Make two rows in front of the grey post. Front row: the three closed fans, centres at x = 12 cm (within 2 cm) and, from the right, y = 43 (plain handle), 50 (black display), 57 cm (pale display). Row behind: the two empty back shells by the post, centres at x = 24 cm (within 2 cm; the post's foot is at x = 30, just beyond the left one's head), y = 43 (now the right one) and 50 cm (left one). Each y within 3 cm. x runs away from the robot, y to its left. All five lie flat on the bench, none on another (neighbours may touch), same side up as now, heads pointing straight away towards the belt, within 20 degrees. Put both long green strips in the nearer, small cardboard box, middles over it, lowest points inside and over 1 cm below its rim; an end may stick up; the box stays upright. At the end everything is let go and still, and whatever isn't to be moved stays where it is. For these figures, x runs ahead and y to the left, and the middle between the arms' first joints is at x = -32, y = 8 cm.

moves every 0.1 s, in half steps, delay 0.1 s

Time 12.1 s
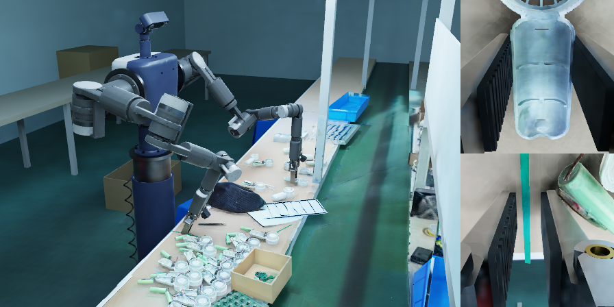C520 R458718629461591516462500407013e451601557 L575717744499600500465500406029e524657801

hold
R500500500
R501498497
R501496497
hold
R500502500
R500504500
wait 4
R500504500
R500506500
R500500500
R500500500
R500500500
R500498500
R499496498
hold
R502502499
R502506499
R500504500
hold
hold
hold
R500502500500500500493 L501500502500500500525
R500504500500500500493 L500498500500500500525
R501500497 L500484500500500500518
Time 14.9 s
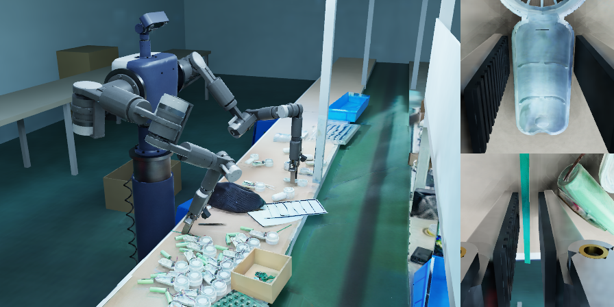C520 R458718629461590516462500407006e451601557 L575717744499600500465500406042e524656801

L500470500
R498498501 L500452489497492499500
R500494500 L499440481497482499500
R500482500501500502500 L496450448500458500500
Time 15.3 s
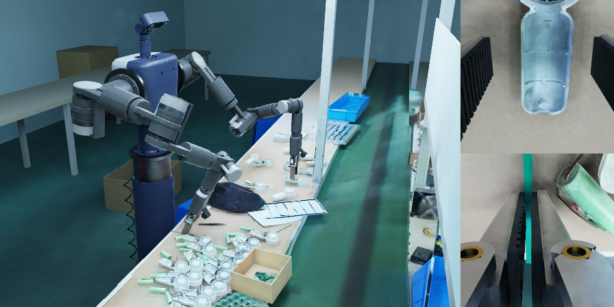C520 R458718629461590516463500407003e451601557 L575710744500600500470500405052e525655799

R500470500500500504500 L491462418500434500500
R502462499500500504500 L484466395497424499500
R504456500500500506500 L481466381497418499500
R504462499 L480472394496430501500e478482389
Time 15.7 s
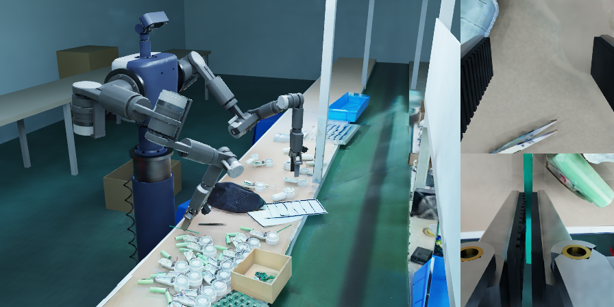C520 R457712628457589516462498407003e451599557 L573702728500600501523501403052e525653782

R503470501501500502500 L482476411496444501500
R502482499 L488484445498466501500
R502492499 L494492472498486501500
L498496490e508492505
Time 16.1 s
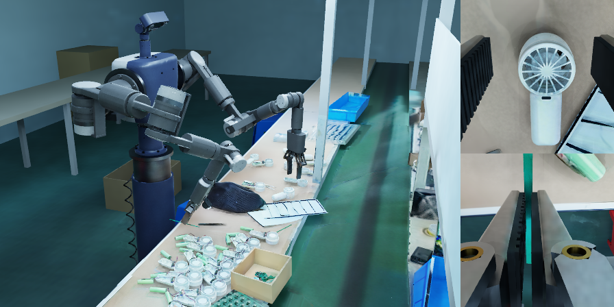C520 R458707628456588516462498407003e451596557 L570698713500600499556500417052e521649766

L499498496e511494511
L501500504
hold
hold
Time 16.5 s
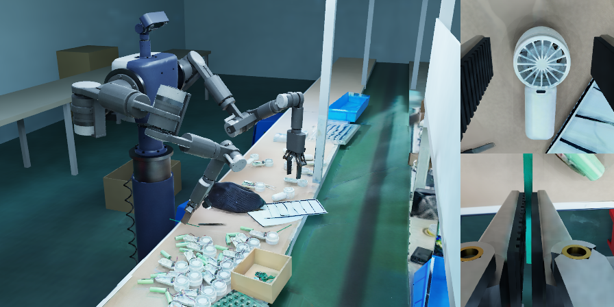C520 R458706628456588516462498407003e451596557 L570698712499600499557500418052e522648766

hold
hold
R501482497501496502500 L497500499
R505464496501492504500 L497500497
R517456487504484499500 L485504489499502503500
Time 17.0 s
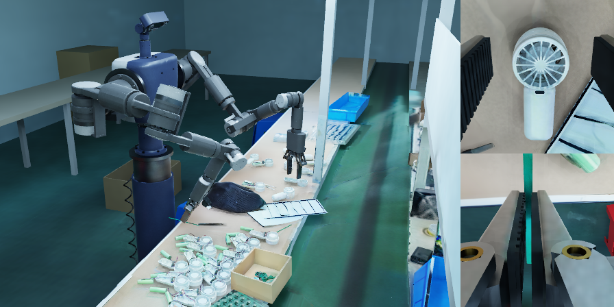C520 R457703628454587516465498406003e451594557 L570697712500600499557499418052e522649767

R524454478506478493500 L472506483e505500509
R532474467506474487500 L461522476498502505500e500508511
R540494459504472483500 L458536473498504505500
R543498454501472487500 L459548477498502505500
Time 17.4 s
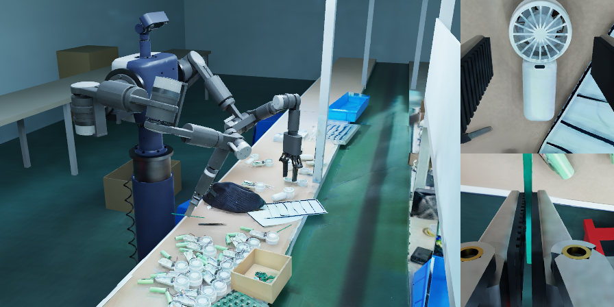C520 R463697622457590511483504402003e451590557 L564700708497600498556500417052e522650767

R543498454500470487500 L461552476498502505500
R543500454500470489500 L473550485e494514513
R543500454501470491500 L482546492e503508520
R543500454501472491500 L494538500
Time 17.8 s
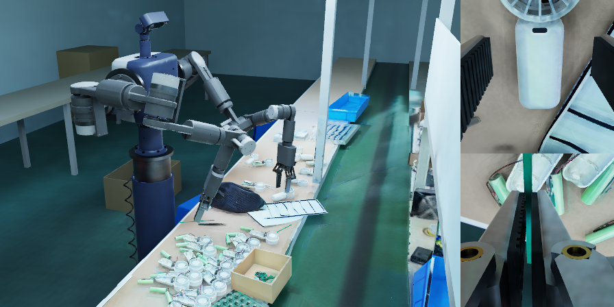C520 R472697612463593503507506400003e450587556 L557710703494600496555499417052e518654768

R543498454499472492500 L497534503
R543500454499470492500 L499524503
R542500457499470492500 L499516503e509496514
R541500455498470494500 L498508501e514492514
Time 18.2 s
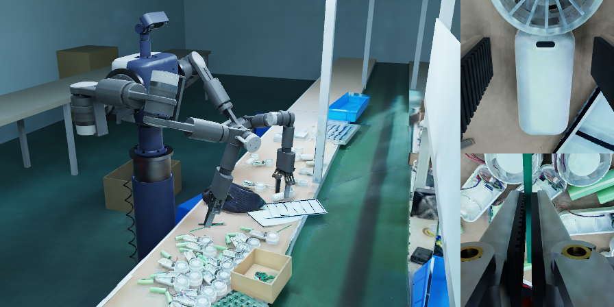C520 R481697602470595495531505405003e450586557 L556717703494600496556500417052e518656770

R543500454498470494500 L502504506
R543500454496470495500
R540498453497470497500
R543498454497470497500
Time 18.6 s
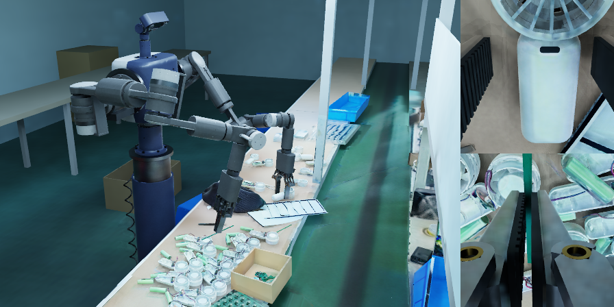C520 R490697592476596487553502415003e451585558 L556718703494600496555500417052e520655772

R543500454495470498500 Le515490511
R541500455495470498500 Le516488513
R541500455496470500500 L504500505
R543500454496468500500
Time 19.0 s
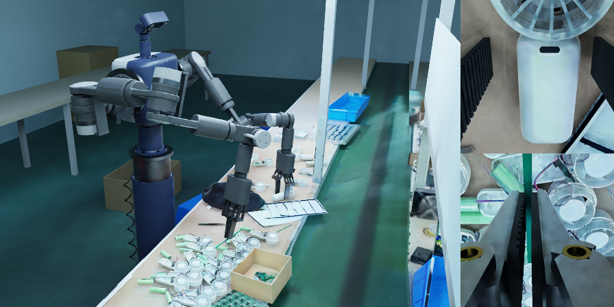C520 R499697581481596479572499431003e452584559 L557718703494600496556500417052e521654773

R543502454494470500500
R541500455494470500500
R541500455494470500500 Le514488510
R540500453493470503500 Le515488511
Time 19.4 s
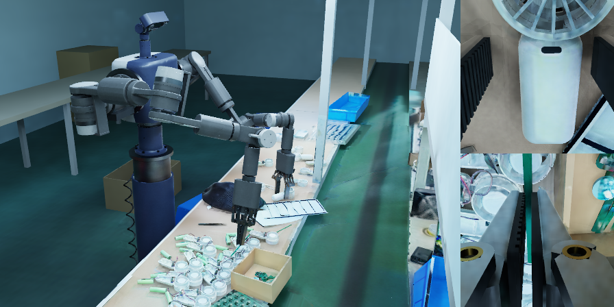C520 R509697571488595471587496451003e454584561 L556718703494600496555500417052e521654773

R541500455493470503500 L504498505
R542502457491472503500
R539502456491470503500
R535502463493470505500
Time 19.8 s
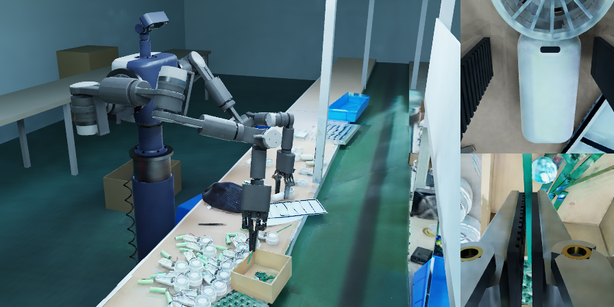C520 R518696561494593463596496473003e456584563 L556718703494600496555500417052e523653775

R528502466494472507500
R519528478496480506500
R510552488496486506500 Le511490507
R501560497498492505500 Le511490507
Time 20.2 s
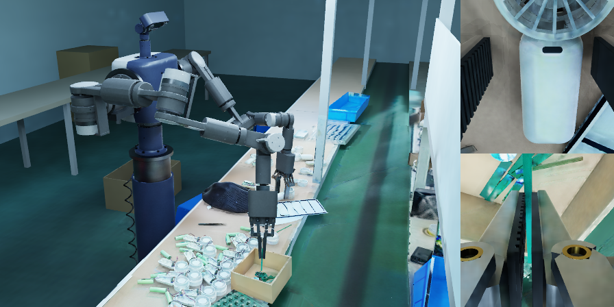C520 R524699554498591459600499491003e457587565 L556718703494600496555500417052e523652775

R499560503 L503500503
R498540501
R496520501
R498508501
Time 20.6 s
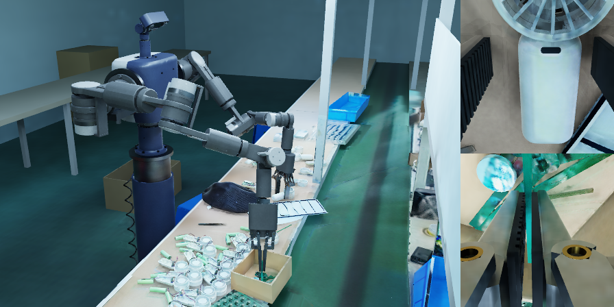C520 R524709554497591458600500493003e459593567 L556718703494600496556500417052e524652776

R498504501
hold
hold
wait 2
R500498500500498500539 L500498500501500502469
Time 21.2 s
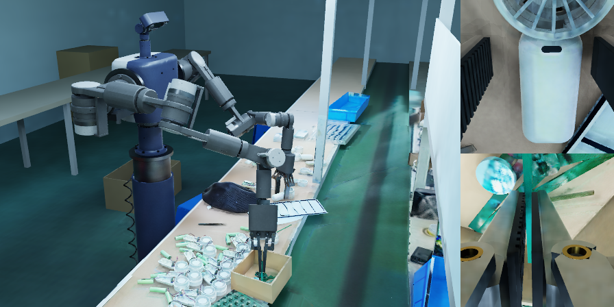C520 R524710554497591458600500493003e459593567 L556718703494600496555500417052e524651776

R500496500500498500539 L500498500501500502469
R500480500500500500528 L502496499498500501479
R500464500500500500509 L500498500500502500492
R504448505501502497500 L500486500500502500492
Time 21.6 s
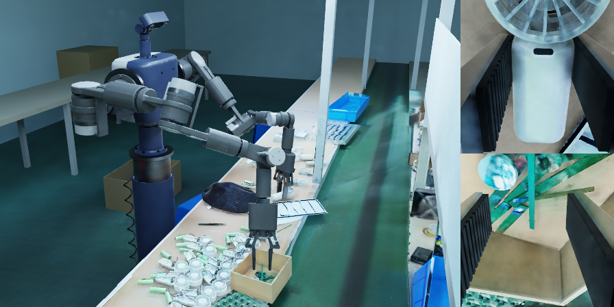C520 R524708554497591458600501494040e459592567 L556717703494600496555500417029e525651776

R508438510 L500474500500500500492
R521458544505508492500 L499450509500504500490
R531482578512516487500 L498432518500510500490
R538492608516520486500 L495444549500526500490
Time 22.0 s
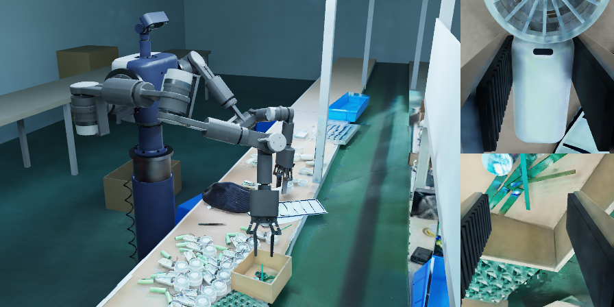C520 R526699560498592461599497488040e459586567 L556710705493600497553501415029e526650777

R545496626519524482500 L490460576499542498490
R548498634519524482500 L487482603499552498490
R548498634520526484500 L483498620500560500490
R547500636520526486500 L484504628503560501490
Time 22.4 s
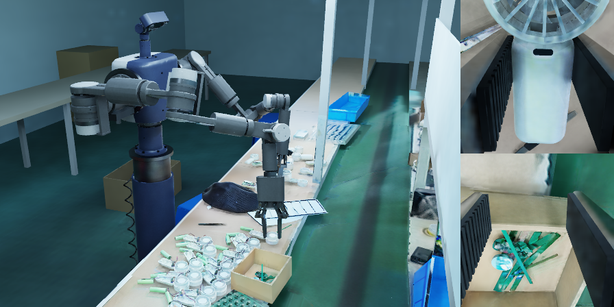C520 R536697586504596473594487468040e464587575 L553702721494600497520499402029e529649791

R545500637520526486500 L484504628502558499490
R545500637521526488500 L486514616503552501490e488508599
R545498637522526490500 L486524606504546505490e482506584
R544500635522526490500 L489544573502530506490
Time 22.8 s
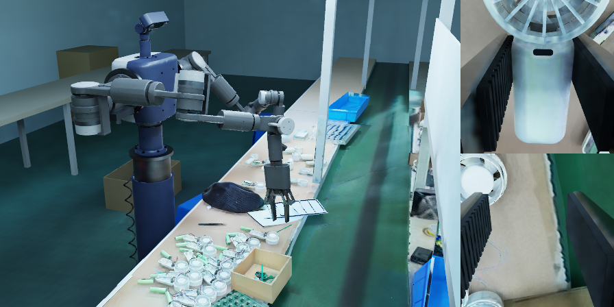C520 R546697614510599487582484446040e470591587 L549704746493600502476500403029e528651813

R544500635522526490500 L494560547503516501490
R537500616519522493500 L495556527502506499490
R530500598516516496500 L495544510499502498490
R516500560509510497500 L498526505
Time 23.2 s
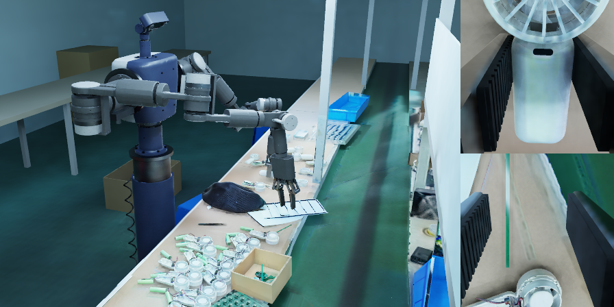C520 R555697640516599499569489429040e474595599 L548715754493600502465500406029e524653823

R507500530 L497514503
R503500509 L501506502
R500500504
hold
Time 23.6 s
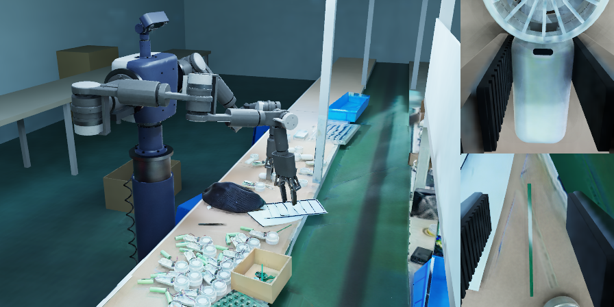C520 R557697646517599502567490426040e475596604 L547717754493600502464500407029e523655824

hold
R499500498502500499479 L500498500500500500526
R499500496504500499479 L500496500500500500526
R491502488507500497487 L500482500501500502520
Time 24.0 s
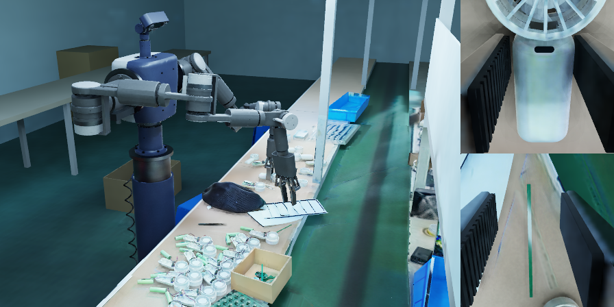C520 R557697646517598502567490426025e474596602 L548717754493600502464500407041e523654824

R487502481511500494500 L500466500
R478516470516500492500 L508450504499514503500
R475530460520498490500 L514440510500530504500
R473544457518500491500 L535452532496556500500
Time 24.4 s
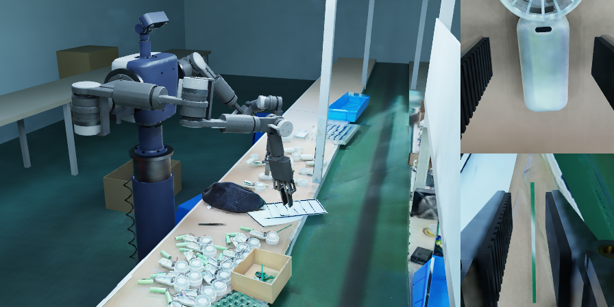C520 R554699643523597513567494426018e470597588 L547710755490599503456499410052e526650824

R473552461518500491500 L552468549490580497500
R477556472513500495500 L566474574493584494500
R483554477508502499500 L575474585492586490500
R490544491 L573474588495586491500
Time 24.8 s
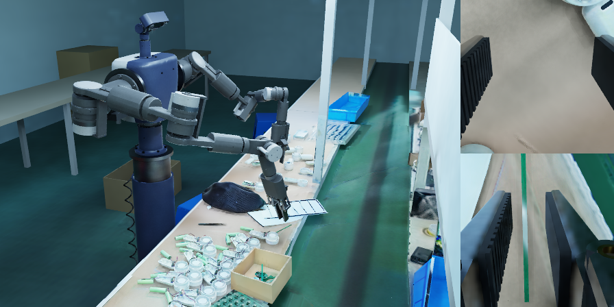C520 R550710636528593523567498426018e463605573 L558703766494600501411496454052e529640834

R495538498 L571476587498586494500
R497526499 L557480566499576496500e496462540
R496516501e494518496 L543484552500566496500e495474527
R499508503 L523492528499542498500
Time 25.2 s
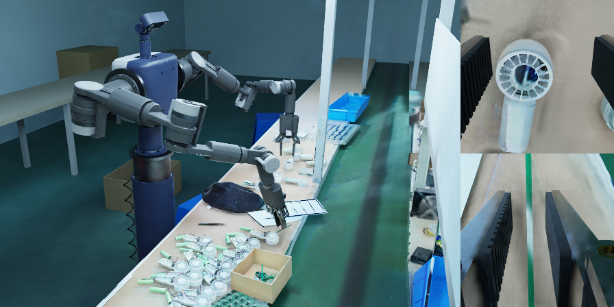C520 R549716636528593524567499426018e462609572 L572699781499600500402499518052e528630846

R498504505 L512496515500518500500
L504498505500508500500
hold
hold
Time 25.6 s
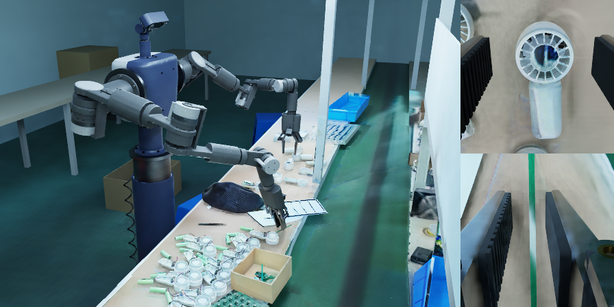C520 R549717636528593524567499426018e461611572 L574698784499600499405500532052e528628848

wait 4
R502502499501500497495
R502504499501500497495
R499506498
hold
